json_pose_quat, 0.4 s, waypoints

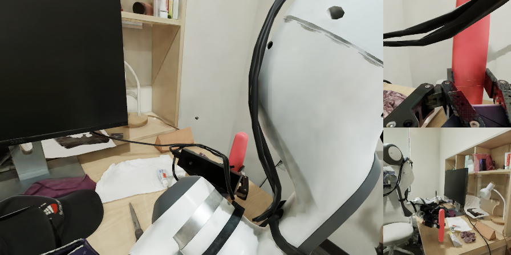R 510 -22 117, 16 -99 0, -99 -16 -1, 42. Camera 314 406 440, 59 -68 -43, -73 -68 9
{"arm": {"position": [0.510, -0.022, 0.117], "rotation": [0.454, 0.537, -0.462, 0.540], "gripper": 0.042}}

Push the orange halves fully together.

{"arm": {"position": [0.508, -0.020, 0.114], "rotation": [0.463, 0.536, -0.458, 0.536], "gripper": 0.001}}
